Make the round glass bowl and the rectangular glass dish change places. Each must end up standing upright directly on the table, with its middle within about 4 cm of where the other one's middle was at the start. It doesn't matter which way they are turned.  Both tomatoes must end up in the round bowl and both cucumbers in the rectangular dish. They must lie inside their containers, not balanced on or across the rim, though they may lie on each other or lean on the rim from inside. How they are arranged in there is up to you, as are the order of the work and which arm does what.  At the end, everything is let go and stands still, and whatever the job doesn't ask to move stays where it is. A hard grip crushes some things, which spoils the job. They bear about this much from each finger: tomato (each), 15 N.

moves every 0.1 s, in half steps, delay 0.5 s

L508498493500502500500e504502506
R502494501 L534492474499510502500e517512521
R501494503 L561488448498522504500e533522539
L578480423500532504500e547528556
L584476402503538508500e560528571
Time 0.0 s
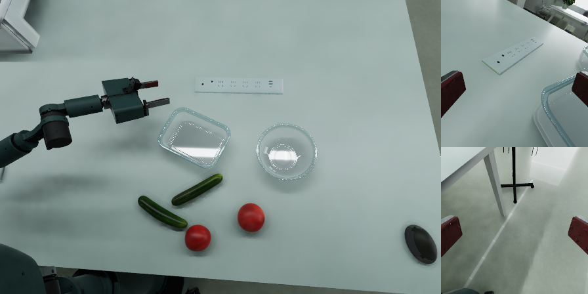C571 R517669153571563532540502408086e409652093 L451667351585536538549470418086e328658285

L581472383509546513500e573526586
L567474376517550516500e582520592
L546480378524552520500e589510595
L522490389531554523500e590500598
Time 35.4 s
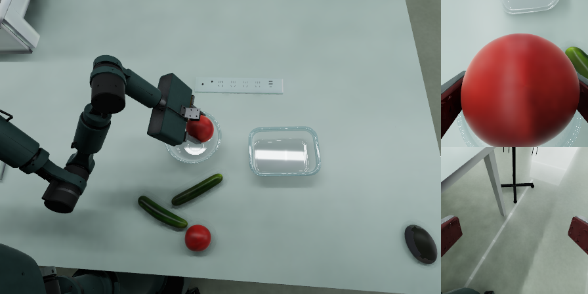C571 R517669154571562533540503408086e409652093 L480664318549587494486500401069e405652287

L500526500
L498526499
L498526499
L498526499
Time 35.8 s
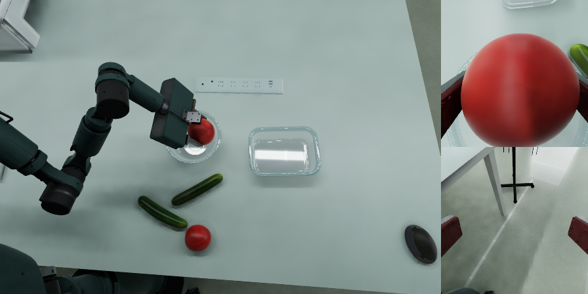C571 R517669154571562533540503408086e409652093 L480669317549587493486500401069e401654286

L500526500
L500526500
L500526500
L498526499
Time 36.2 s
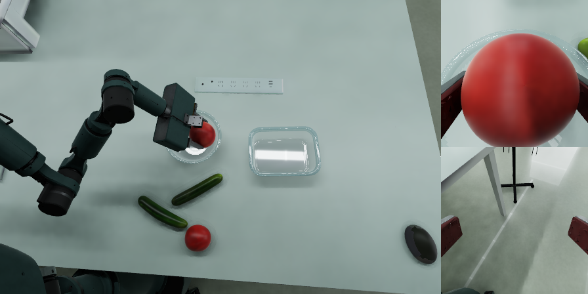C571 R517669154571562533540503408086e409652093 L480675317549587493486500401069e398655286

L498520499
L500516500
L500510500500500500514
L500502500500500500509
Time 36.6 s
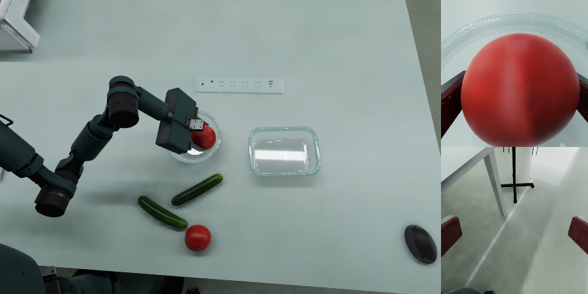C571 R517669154571562533540503408086e409652093 L480679317549587493486500401069e395657285

hold
hold
hold
hold
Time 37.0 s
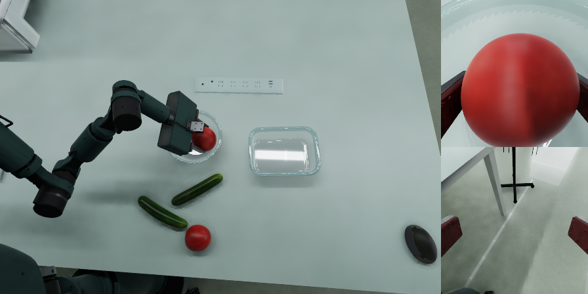C571 R517669154571562533540503408086e409652093 L480684318549587494487500401073e393658285

hold
L500490500
L500478500
L500474500
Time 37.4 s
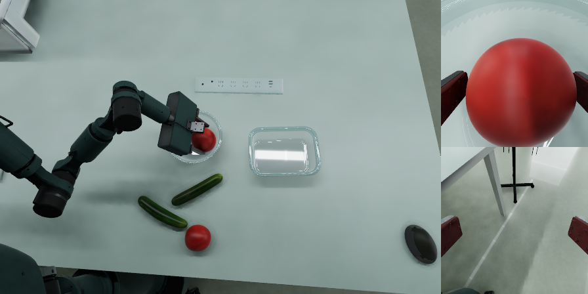C571 R517669154571562533540503408086e409652093 L480684318549587494486500401079e393658285

L500474500
L500472500
L500474500
L502474501
L502472501
L500472500500500500507
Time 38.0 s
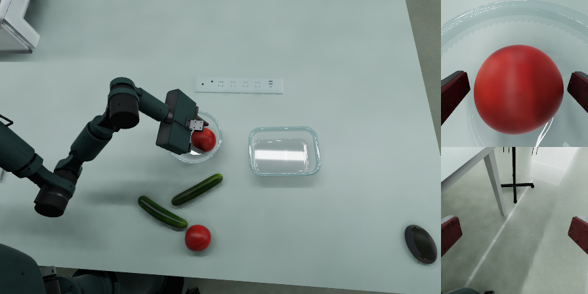C571 R517669154571562533540503408086e409652093 L480681318549587493486500401079e394657285

L500474500500500500507
L502484501
L502496501
hold
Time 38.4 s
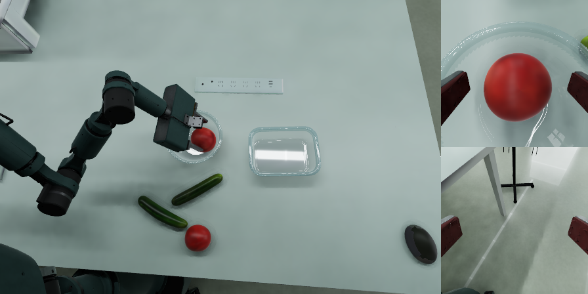C571 R517669154571562533540503408086e409652093 L480675318549587493486500401079e398656286

hold
L505500480500506500500e501500498
L519500428500526500500e501500494
L528502366498548499500e500500489
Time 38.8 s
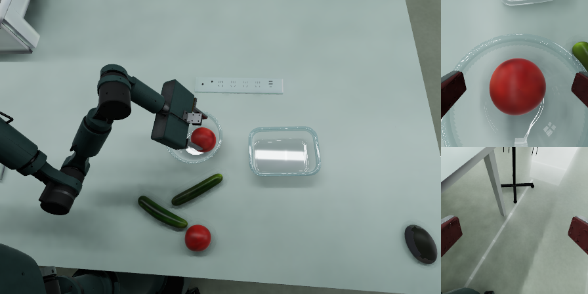C571 R517669154571562533540503408086e409652093 L480670318549587493486500401085e401654286

L522502315498564499500e498500484
L502502290500572500500e497500481
L479504289502574501500e497498481
L460504311502568501500e497498481
L455504352500554500500e497498483
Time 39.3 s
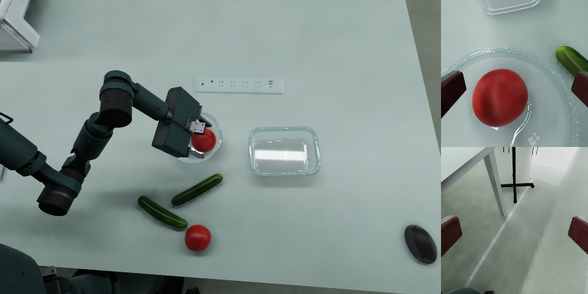C571 R517669154571562533540503408086e409652093 L483670307548587487473500404085e401654285

L467502413500532500500e498500490
L486500467500510500500e500500496
L498500495
hold
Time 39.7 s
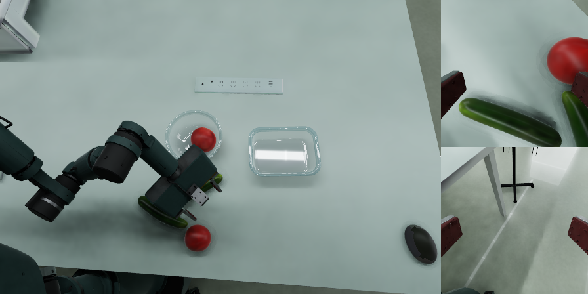C571 R517669154571562533540503408086e409652093 L482670263535587464428501431085e400654282

hold
hold
L500512500500500500495
L500522500500500500495
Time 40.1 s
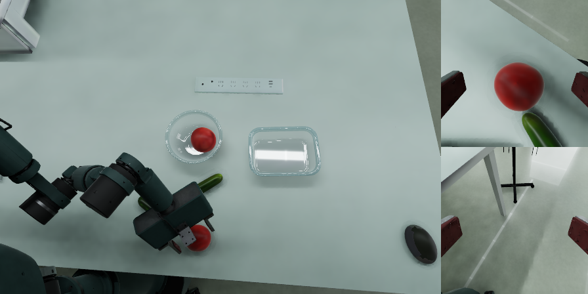C571 R517669154571562533540503408086e409652093 L477671247527587458415500447085e400654280

L498524499500500500495
L500526500
L500526500
L499526502
L499526502
L498526499
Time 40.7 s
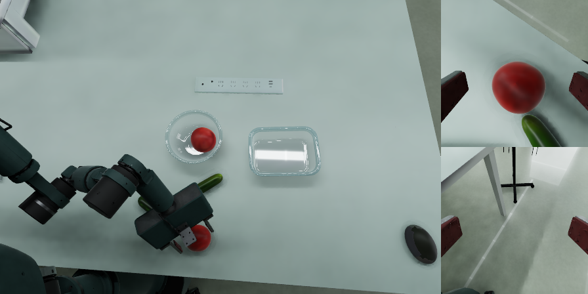C571 R517669154571562533540503408086e409652093 L476673247527587458415500447081e399655280

L498524499
L500524500
L500526500501500503495
L500526500502502501495
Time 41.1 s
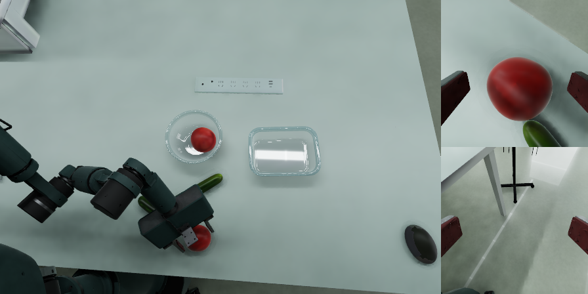C571 R517669154571562533540503408086e409652093 L477678247527586458415500447079e396656281

L500514500500500500493
L499504502500500500493
L499500502500500500493
L500500500500500500493
